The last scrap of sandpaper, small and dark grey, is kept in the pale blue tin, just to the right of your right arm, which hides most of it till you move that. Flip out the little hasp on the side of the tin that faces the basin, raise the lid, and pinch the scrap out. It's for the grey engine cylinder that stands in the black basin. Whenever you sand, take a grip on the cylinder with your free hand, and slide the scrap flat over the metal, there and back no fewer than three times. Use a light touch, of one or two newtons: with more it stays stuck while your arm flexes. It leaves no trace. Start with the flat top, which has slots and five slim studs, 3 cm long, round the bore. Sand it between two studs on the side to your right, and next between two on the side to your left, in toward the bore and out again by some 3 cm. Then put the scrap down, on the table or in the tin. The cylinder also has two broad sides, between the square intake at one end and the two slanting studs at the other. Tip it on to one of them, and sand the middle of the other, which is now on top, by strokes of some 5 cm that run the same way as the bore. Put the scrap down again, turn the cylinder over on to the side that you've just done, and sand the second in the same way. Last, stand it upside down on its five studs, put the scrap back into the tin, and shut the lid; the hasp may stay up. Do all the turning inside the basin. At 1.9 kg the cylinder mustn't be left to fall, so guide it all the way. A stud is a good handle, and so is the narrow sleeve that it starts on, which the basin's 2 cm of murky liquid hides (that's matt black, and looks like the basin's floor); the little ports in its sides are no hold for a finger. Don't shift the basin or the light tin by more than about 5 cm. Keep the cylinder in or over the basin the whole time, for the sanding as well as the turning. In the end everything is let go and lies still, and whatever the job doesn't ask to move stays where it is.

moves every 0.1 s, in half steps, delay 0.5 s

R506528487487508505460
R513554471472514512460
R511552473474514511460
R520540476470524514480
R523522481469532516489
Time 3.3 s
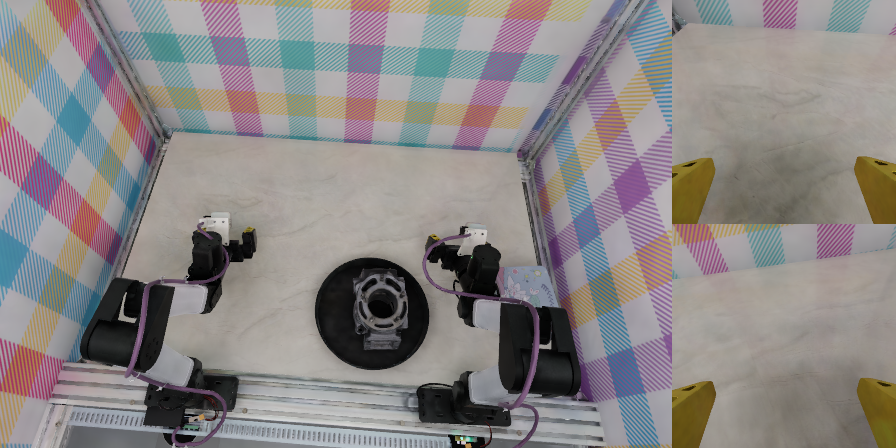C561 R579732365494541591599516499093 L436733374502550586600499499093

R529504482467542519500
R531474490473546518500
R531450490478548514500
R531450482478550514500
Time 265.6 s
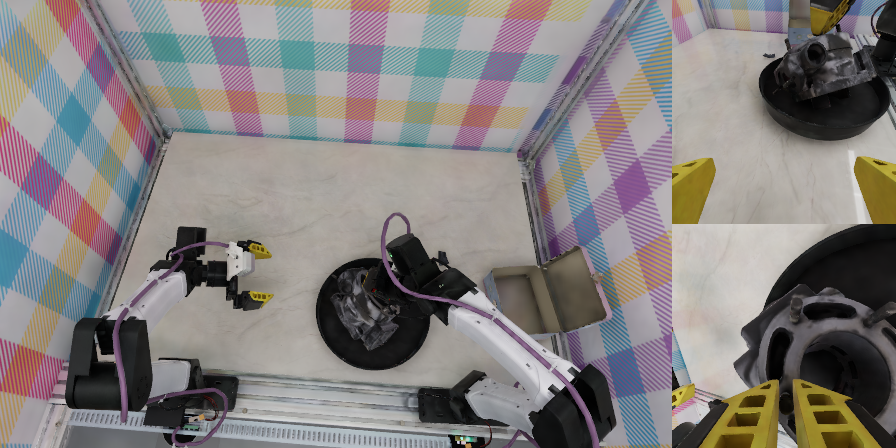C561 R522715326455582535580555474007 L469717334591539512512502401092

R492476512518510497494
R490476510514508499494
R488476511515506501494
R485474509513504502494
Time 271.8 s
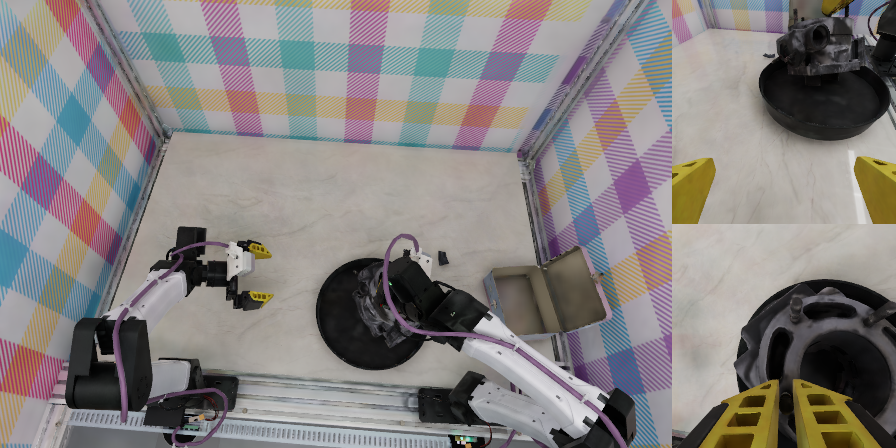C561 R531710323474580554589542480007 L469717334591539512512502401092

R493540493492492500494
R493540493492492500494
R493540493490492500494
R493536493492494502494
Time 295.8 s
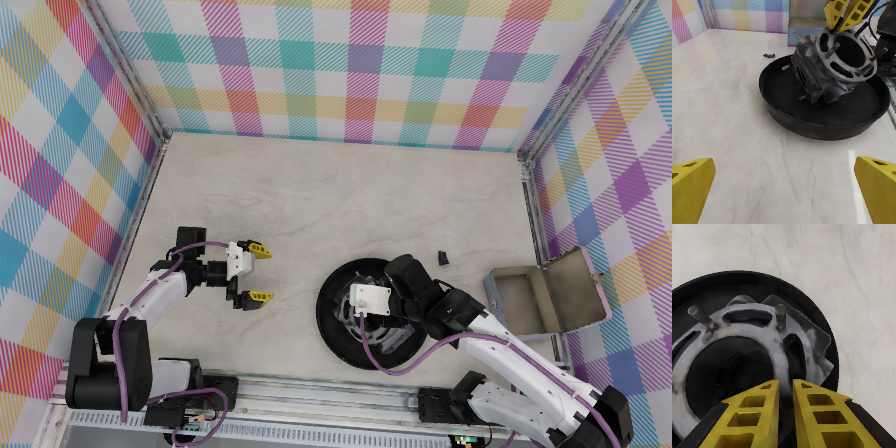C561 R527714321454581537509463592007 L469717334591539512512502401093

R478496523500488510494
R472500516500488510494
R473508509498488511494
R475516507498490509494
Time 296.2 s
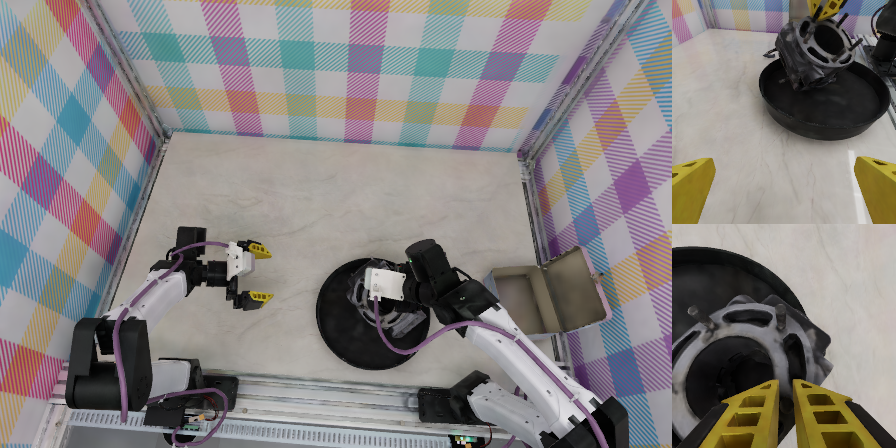C561 R534712328456579542513459590007 L469717334591539512512502401093

R475518507498490509494
R477522507495490507494
R480528504495490507494
R482534501493490505494
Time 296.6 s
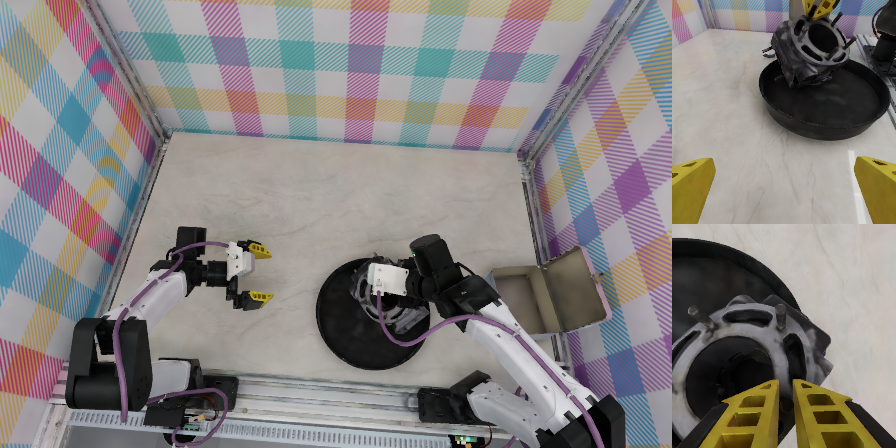C561 R535712330457580542513459590007 L469717334591539512512502401093

R482536500493490505494
R483540497491490504494
R483542497491492504494
R485542497491492504494
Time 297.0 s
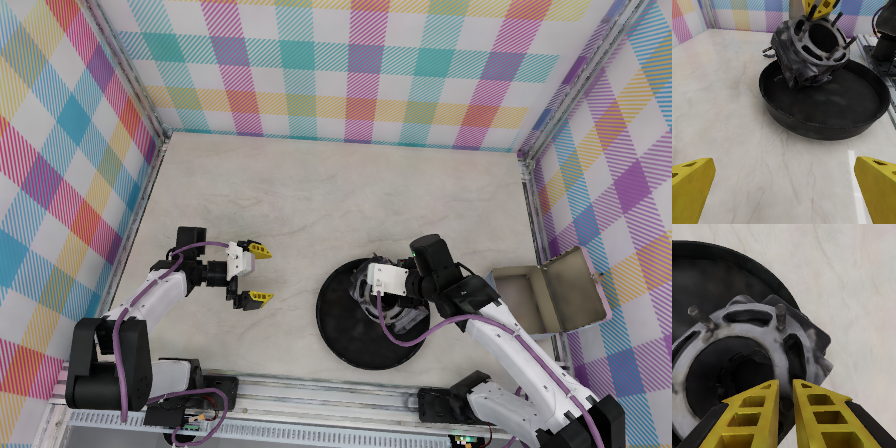C561 R535712330456579542513459590007 L469717334591539512512502401093

R485540497491492504494
R483538497491492504494
R483538497491492504494
R483536497491492506494
R485532497493492505494
R487518498497492505494
R491516498496496503494
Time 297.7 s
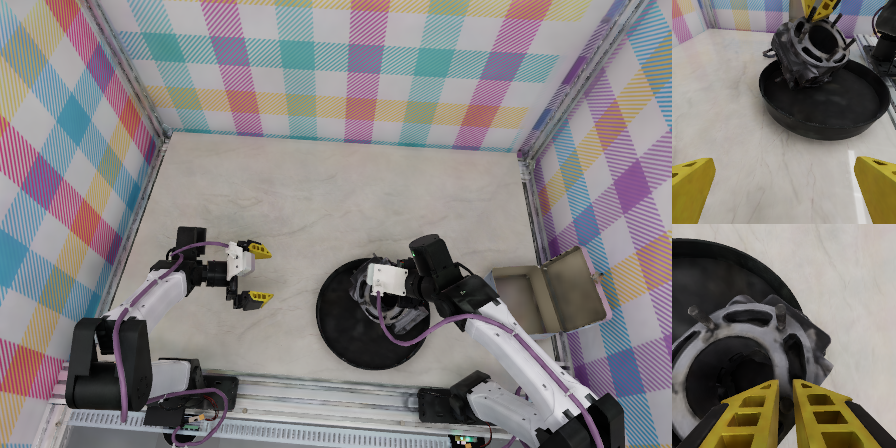C561 R535712330456580542513460591007 L469717334591539512512502401093

R497516496
R501516494
R503514493
R503514493493500497494
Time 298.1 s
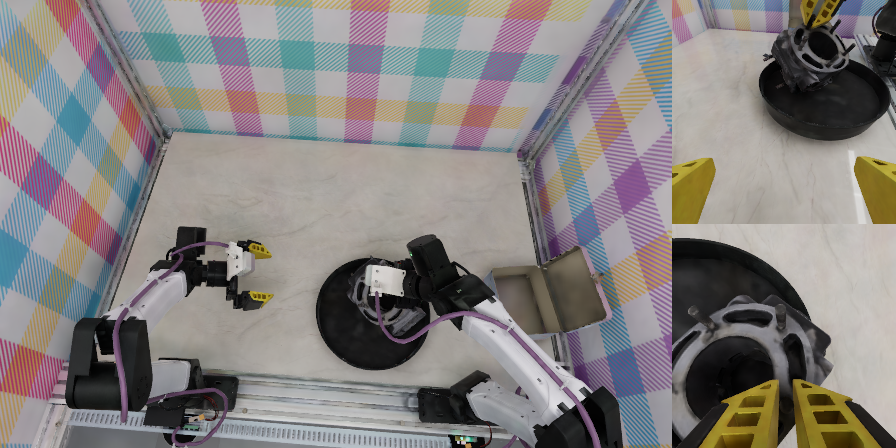C561 R534715330454580539511461592007 L469717334591539512512502401093

R505514493493500497494
R505514493493500497494
R507514493493500497494
R506514491495500495494
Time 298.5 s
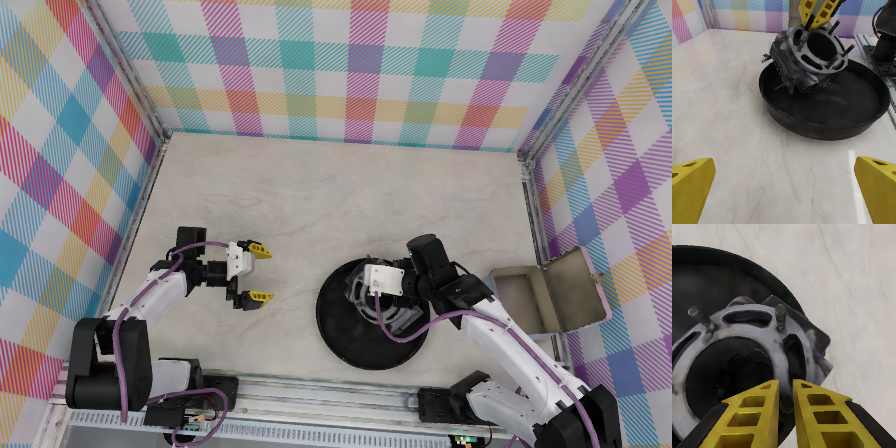C561 R532715330452579539511461591007 L469717334591539512512502401093

R506514491495500495494
R521516504500510488494
R536516517504520481494
R529514511513522471494
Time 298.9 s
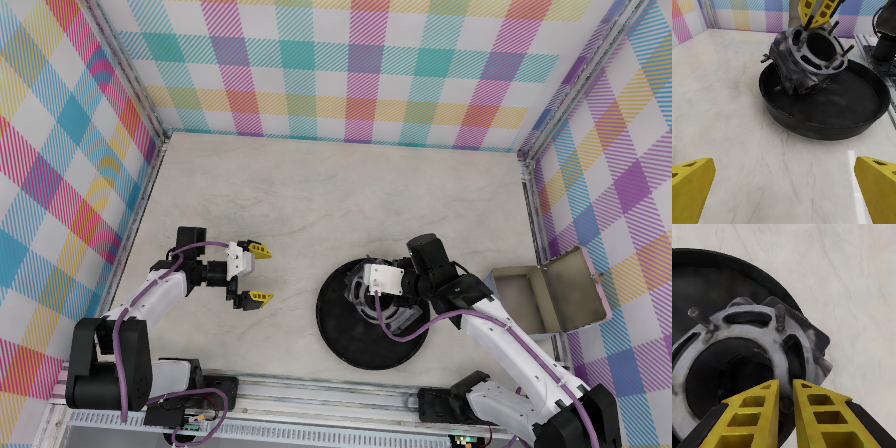C561 R532715331451578539511461591007 L469717334591539512512502401093

R521510502523522463494
R513506491532520453494
R516502487536522452494
R519500484538522452494
R524500485539524452494
R528502486541524449494
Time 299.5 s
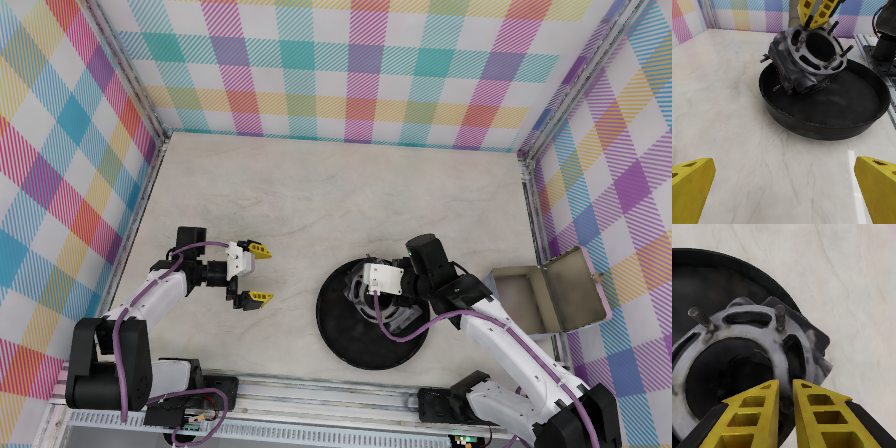C561 R531715331453578541511459591007 L469717334591539512512502401093

R531502490543526449494
R534506495545528446494
R536508497547528446494
R538512499546528444494
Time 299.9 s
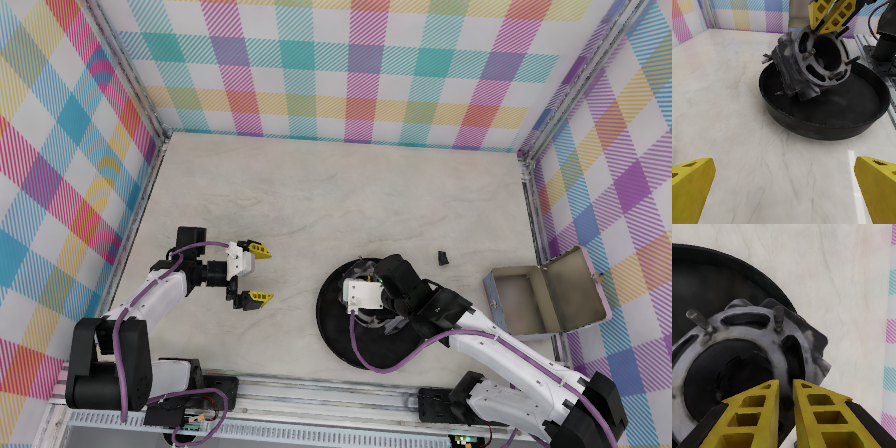C561 R525714327464578552502445584007 L469717334591539512512502401093

R543514500548528442494
R547518501547528438494
R553522498549528436494
R556526495546524434494
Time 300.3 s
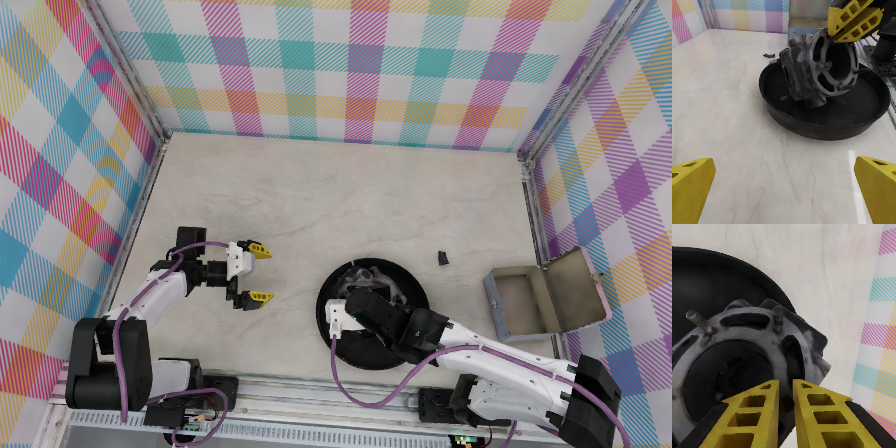C561 R519715321474573563492433574007 L469717334591539512512502401093

R557528489546522432494
R555530489538516435494
R553532492529514441494
R554528496523510449494
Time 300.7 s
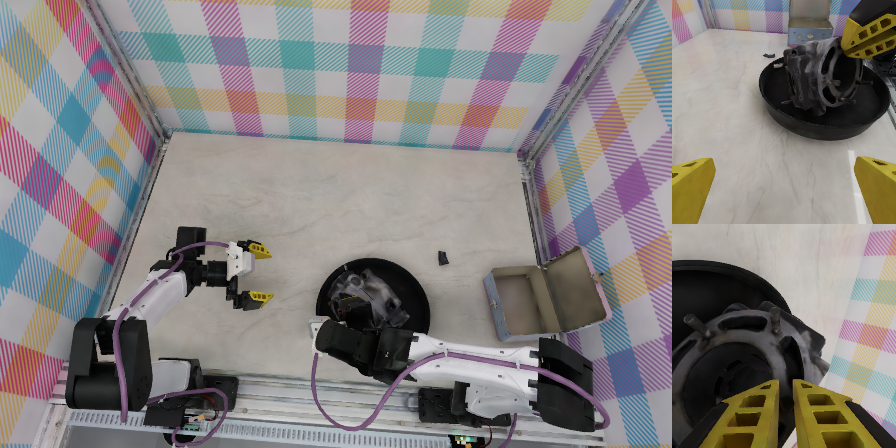C561 R513717317484565574483424563007 L469717334591539512512502401093

R553526498517510454494
R552524496514508457494
R552522496511508461494
R552516496508508468494
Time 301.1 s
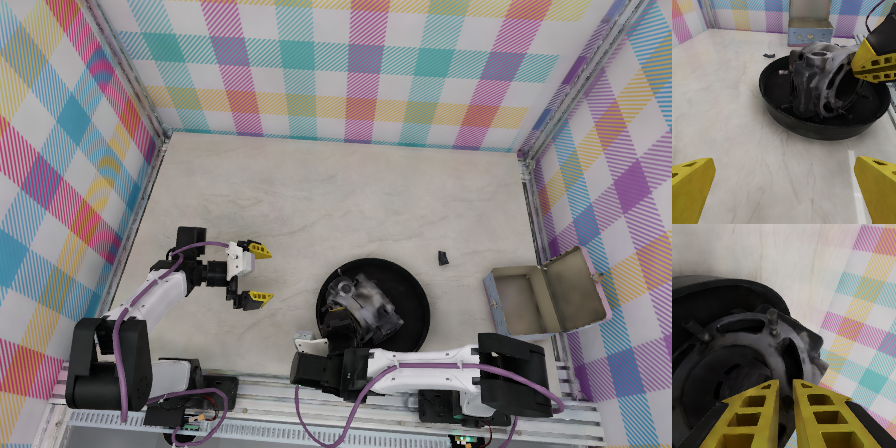C561 R508721314495554584473418551007 L469717334591539512512502401093

R548512495507506472494
R544512494505506475494
R541512492506506476494
R537512491504506477494
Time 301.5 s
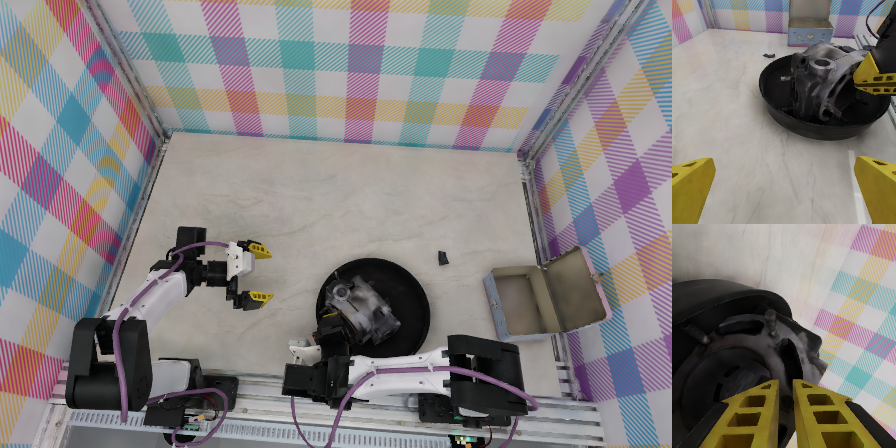C561 R506724313499549587466418546007 L469717334591539512512502401093

R537512491504506477494
R537512493504504477494
R537512493504504477494
R537512491504504477494
R537512491504504477494
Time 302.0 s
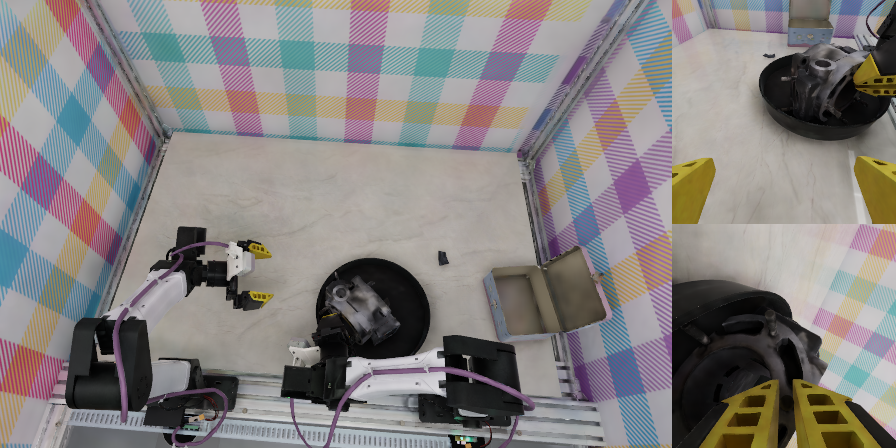C561 R505724313500548587466418546007 L469717334591539512512502401093

R537512493504504477494
R537510493502504477494
R538510495500504478494
R538510497498502478494
R536508497498502478494
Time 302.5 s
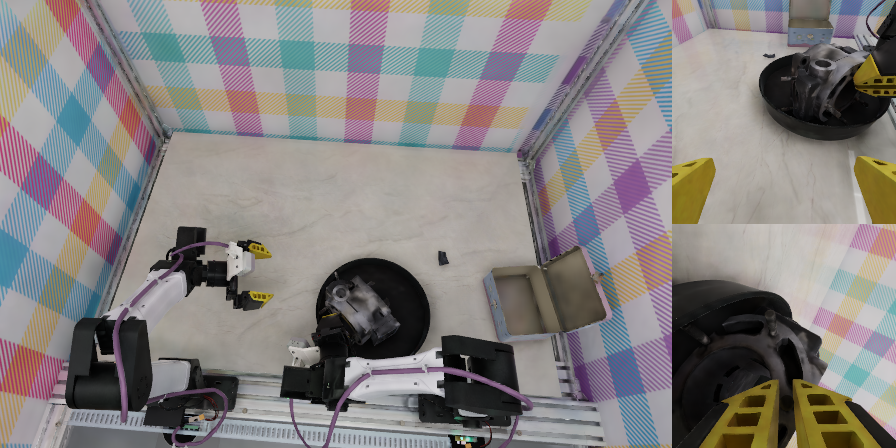C561 R505724313500548588466417545007 L469717334591539512512502401093

R534508497496502478494
R534508497496502478494
R531508500496500478494
R529508501498500478494
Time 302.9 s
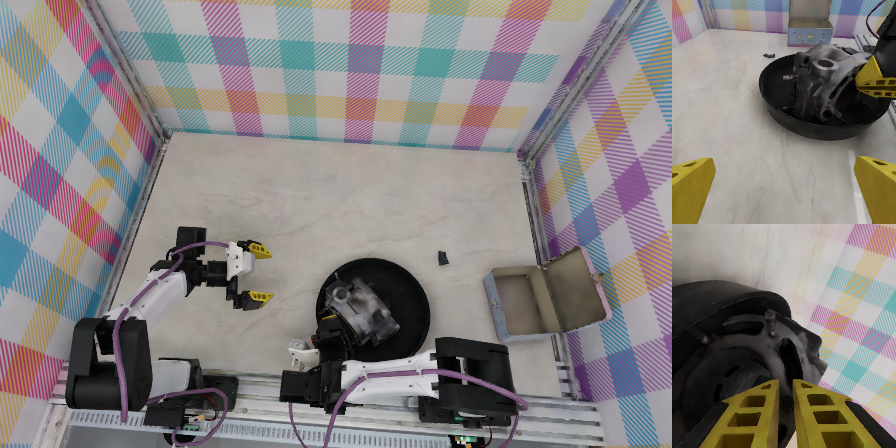C561 R505725312501546589467416543007 L469717334591539512512502401093

R527508501498498478494
R526508499498498478494
R526508499498498478494
R524508499496498480494
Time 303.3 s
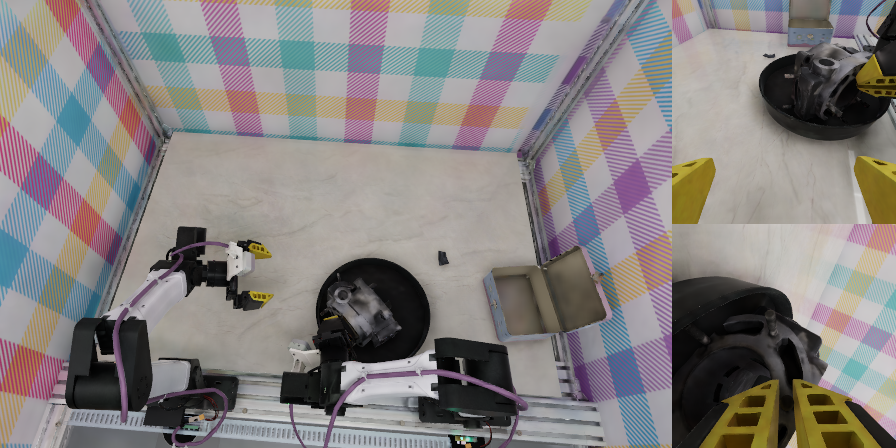C561 R506725312502546589467416544007 L469717334591539512512502401093

R522508500496498480494
R522508498496496480494
R522508498496496480494
R520508498496498480494
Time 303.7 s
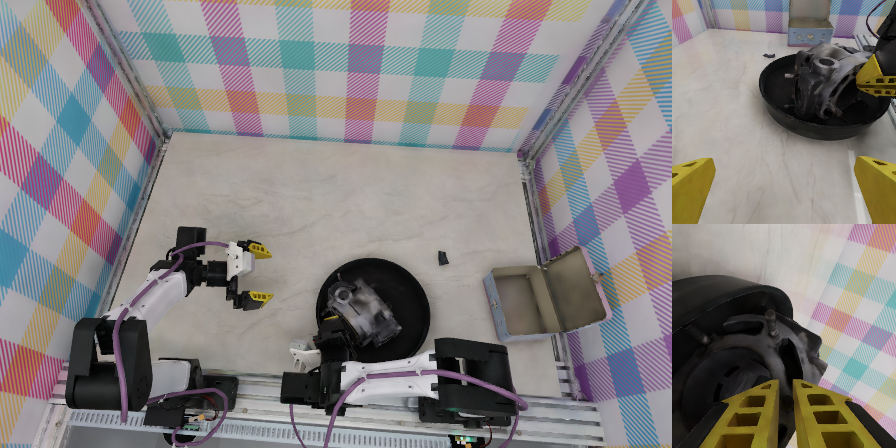C561 R507725312502546589468416544007 L469717334591539512512502401093

R520508498497498482494
R520508498497496482494
R518506499497496482494
R516506499497496482494
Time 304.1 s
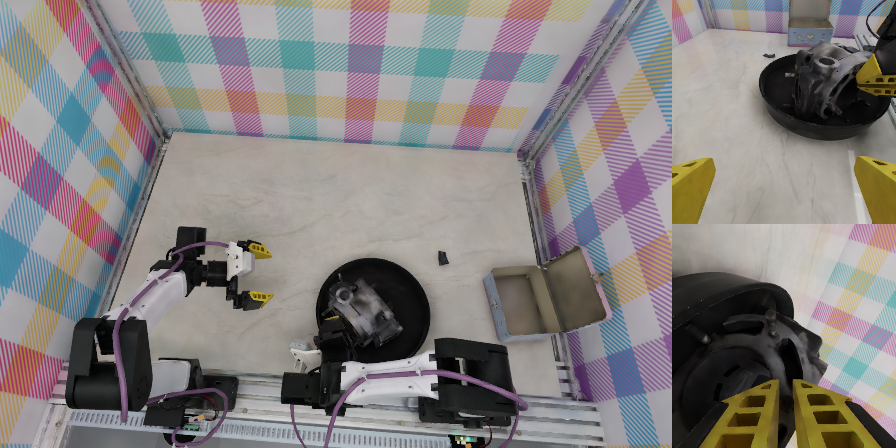C561 R507725312503546589467416544007 L469717334591539512512502401093

R516506499497496484494
R514506499497498486494
R514506499497498486494
R512506500497498486494
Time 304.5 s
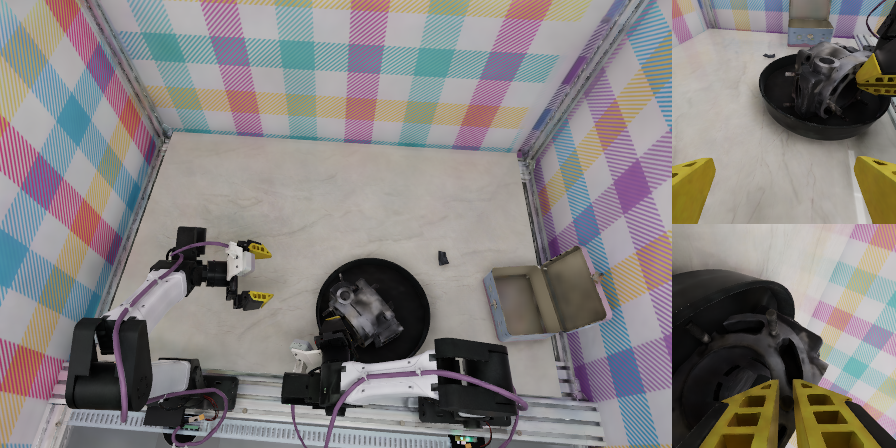C561 R507725311503546589467417544007 L469717334591539512512502401093

R512506500498498488494
R510506500498498490494
R508504500498498490494
R508504500498498492494
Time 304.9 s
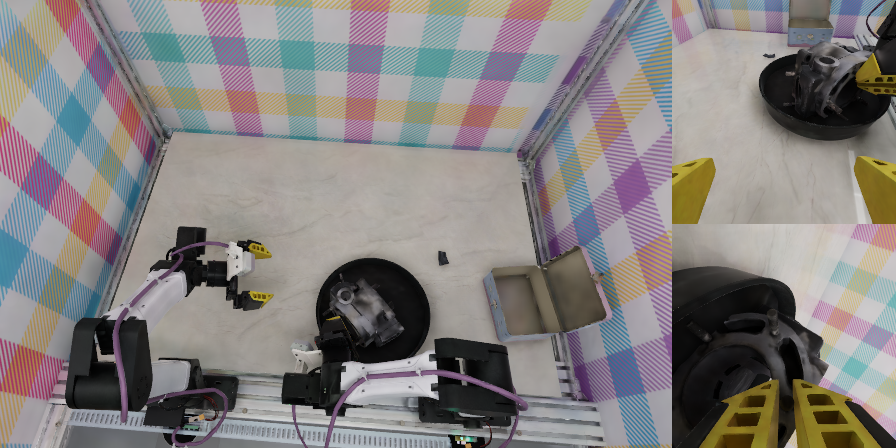C561 R508725311504546589465417544007 L469717334591539512512502401093

R506504501500498492494
R506504501500498492494
R506504501501498494494
R506504501501498494494
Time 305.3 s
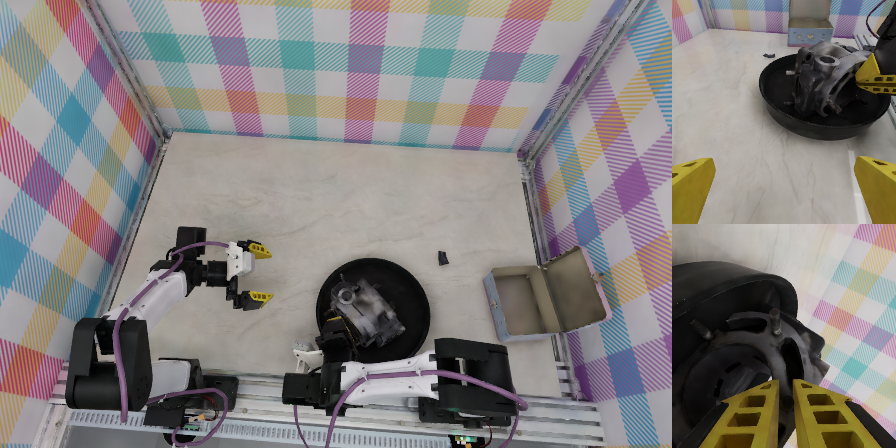C561 R508725311504546588464418545007 L469717334591539512512502401093

R504504501
R505504503
R505504503501498496517 L500500500500500500460
R504504501501498496517 L500500500500500500460
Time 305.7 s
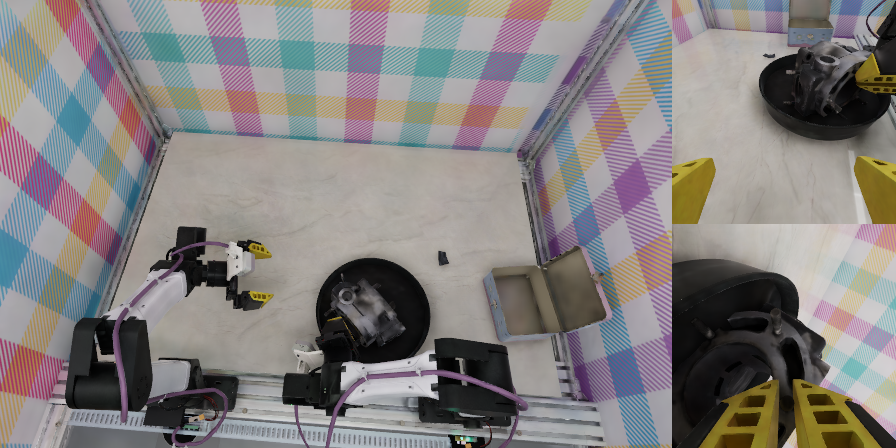C561 R509725311505547588463419545007 L469717334591539512512502401093

R501498504504500499513 L500500500500500500460
R490484510510502508500 L500500500500500500470
R488484511510502510500 L500500500500500500480
R488484511510502510500 L500500500500500500494
R487484509508502511500
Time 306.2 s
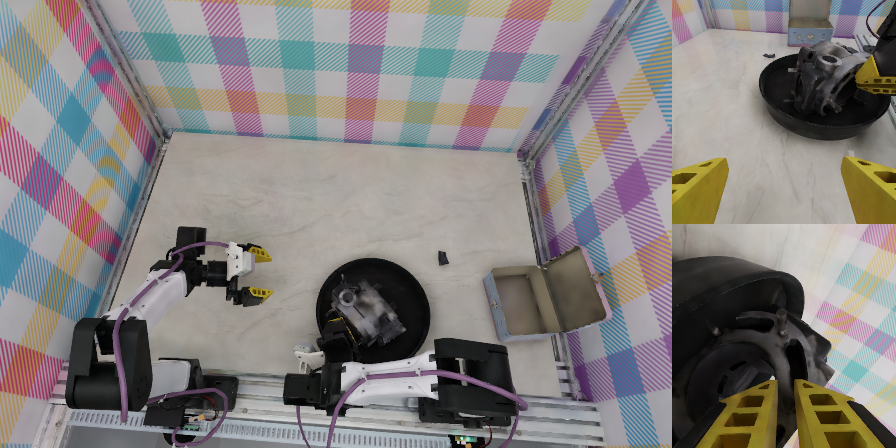C561 R510727310506549587459422547016 L469717334591539512512502401064

R487486509508502511500
R489486508508502511500
R489482504508502511500
R487478498508502511500
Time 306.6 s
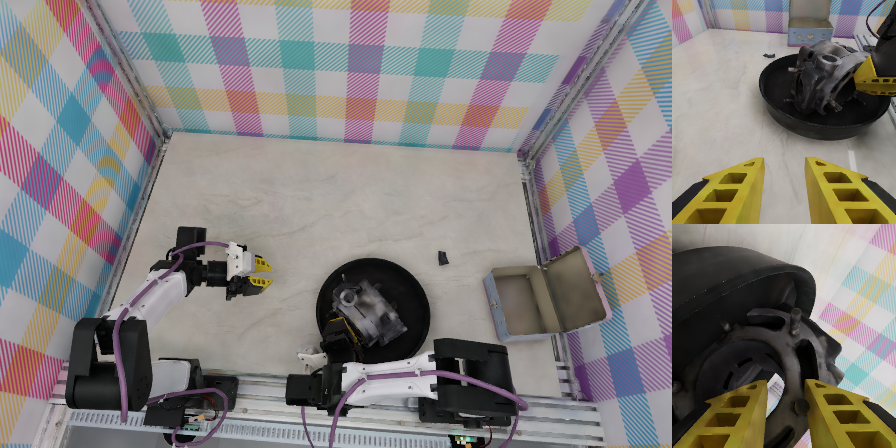C561 R511727310507550586456424548023 L469717334591539512512502401025

R485466487508500509500
R483456477507498507500
R483442463507498507500
R478432451507498507500
R499438462507498495500
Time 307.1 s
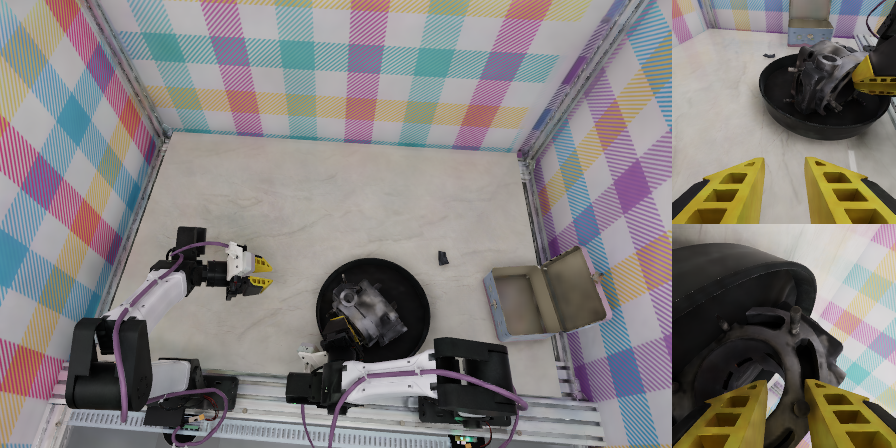C561 R511727311507550586457424548023 L469717334591539512512502401025

R526450479506500478500
R521438492502504489500
R495416495498506509500
R471406497497506525500
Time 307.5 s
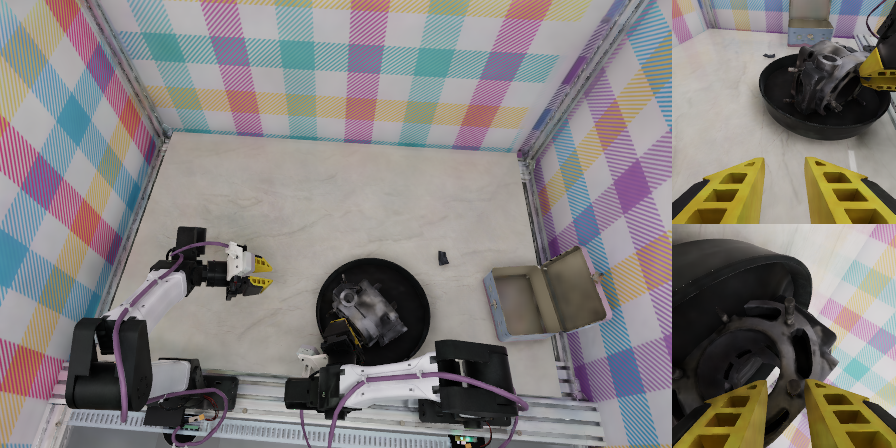C561 R511724308508550586458423548023 L469717334591539512512502401025

R483418516492516534500
R507434535489526537500
R526452550487536539500
R529464553488540541500
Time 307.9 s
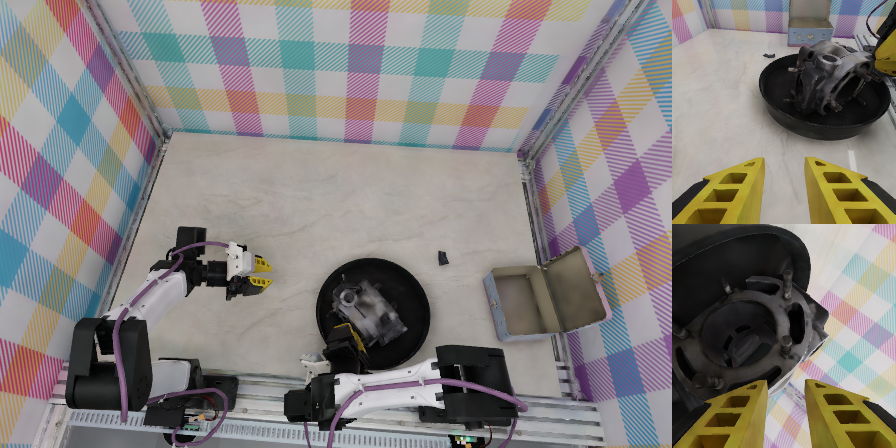C561 R514718304513549586453427549023 L469717334591539512512502401025

R526472550488540543500
R524476548488540545500
R519474547489540549500 L491516508492490510500
R513472548492540553500 L485532517483482520500
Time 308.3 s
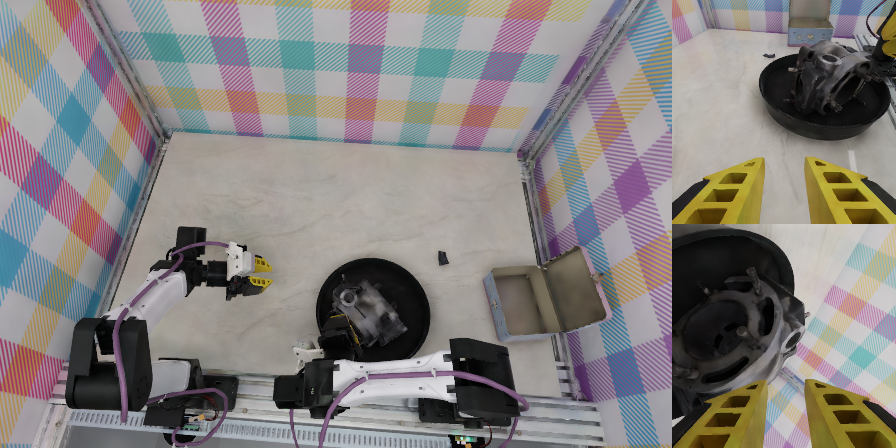C561 R513712308517556581467426558023 L469717334591539512512502401025

R510472549496540554500 L501538514482478534500
R508470549499540555500 L520540506484478544500
R508468549502538555500 L540532506493474548500
R506466552505538556500 L546522516505466548500
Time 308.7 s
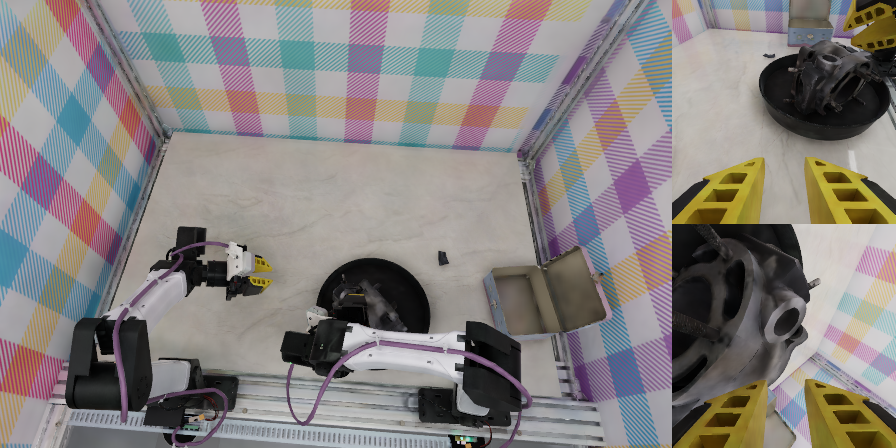C561 R521713316530565570490429570023 L469717334591539512512502401025

R506462554507538556500 L549522521512452538500
R507460556509540555500 L549526523516442531500
R507458556511538555500 L551524510520438517500
R507454558515538556500 L551512508523434504500
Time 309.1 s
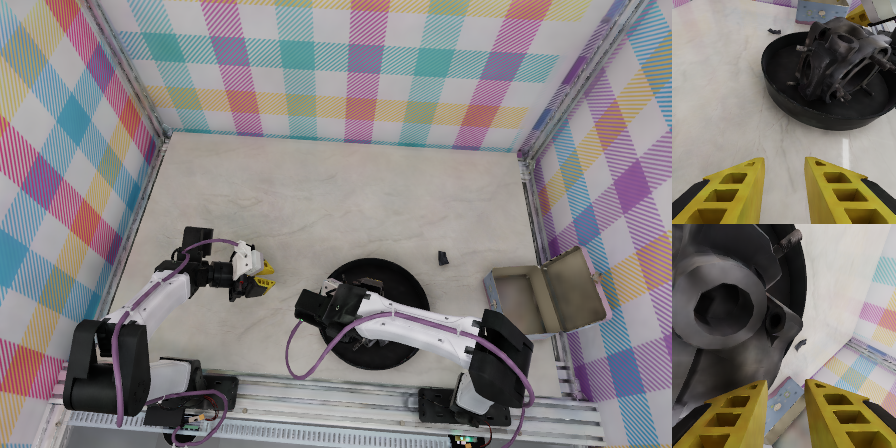C561 R529715323535575556518435574023 L471722334584553513518495402025

R494454544517526546500 L530494521523444493500
R497450547519526545500 L528474519525444481500
R500448553521528547500 L531460512525444471500
R513442565524536552500 L537454489523448461500
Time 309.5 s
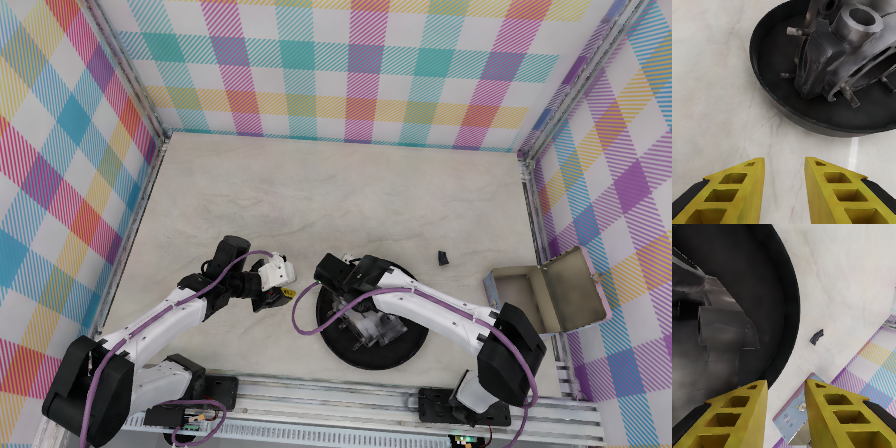C561 R536717330534583545545444569023 L482727329570568521527502404025

R520436571527538554500 L532446486521448453500
R511432577533534555500 L521452484516458456500
R502428581539530554500 L519460472513474463500
R488430574539520545500 L513464481510482469500
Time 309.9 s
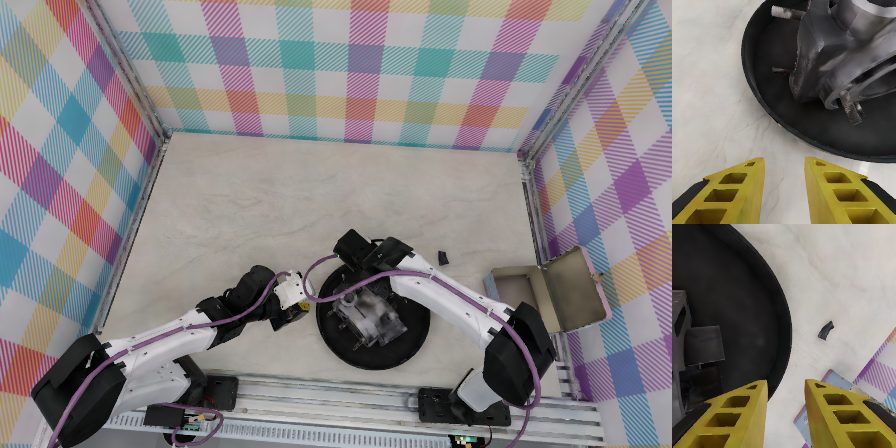C561 R541717334530588537564453560023 L489732324562570536543507410025

R490440583543520545500 L506464501509482474500
R498448594548522546500 L503462518510482478500
R498450582544518538500 L502462522510482480500
R506472574541518535500 L503464518511486482500
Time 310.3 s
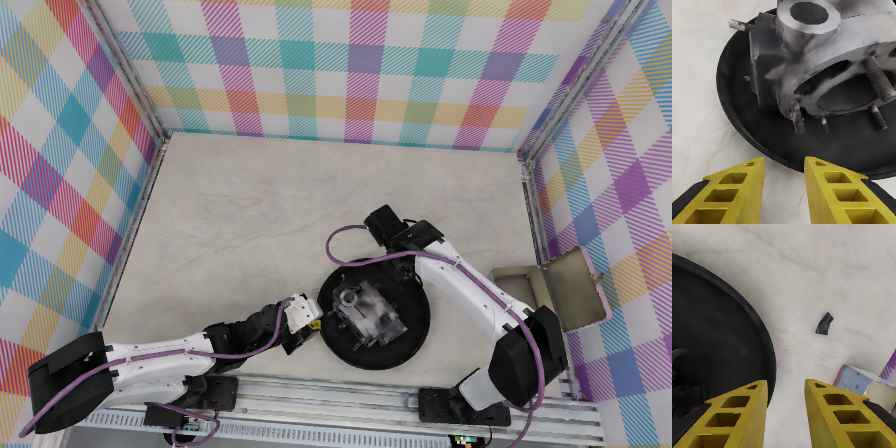C561 R549716341522592533583464542023 L494732314565561545553506415025

R508488572539516533500 L503468516509488484500
R519500576539518535500 L503468516509488484500
R527504578543522534500 L503472514508490486500
R525504579545520532500 L502478512506494489500
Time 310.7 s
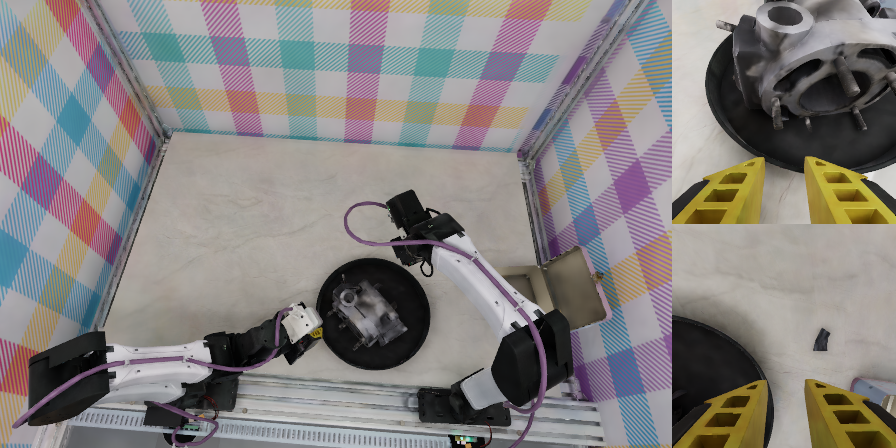C561 R553715350513591539593475527023 L495731311567558547555504417025

R525506577545518532500 L502486508505496493500
R514488573544512526500 L501494504
R515490556536512519500
R515498538527510515500
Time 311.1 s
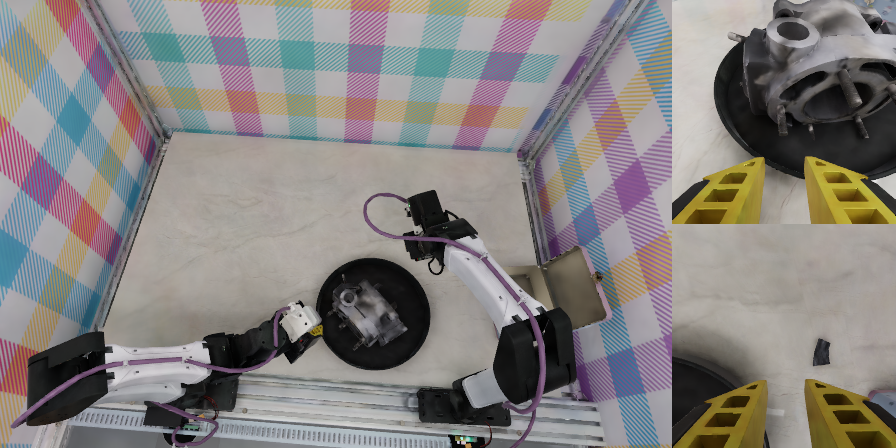C561 R559723355508590543598485514023 L495729312567555550558503419025

R523508524520510510500 L500504498
R524508520518510509500 L500504498
R510492529520506506500 L500504498
R504488532522504506500 L500504498
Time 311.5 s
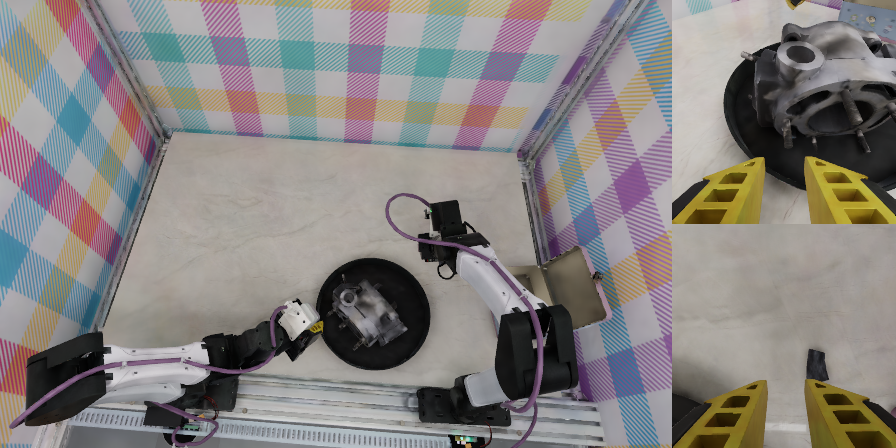C561 R567731358505587549600494501023 L495727313568550553560503420025

R504488532519504504500 L500504498
R509492527517504505500 L500504498
R507490527517504503500 L500504498
R504488530517502503500 L500504498
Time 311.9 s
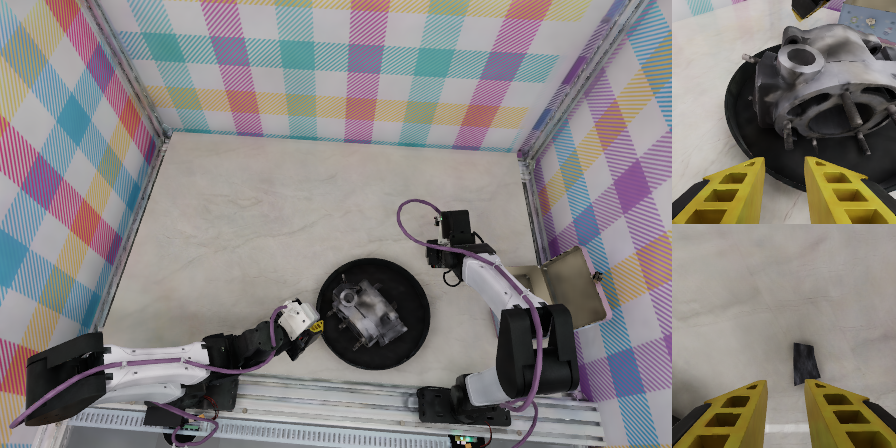C561 R572738356505588548600498494023 L495726313568550554561503420025

R502488530517502503500 L500504498
R502488530517502503500 L500504498
R504488530517502503500 L500504498
R502488530517502503500 L500504498
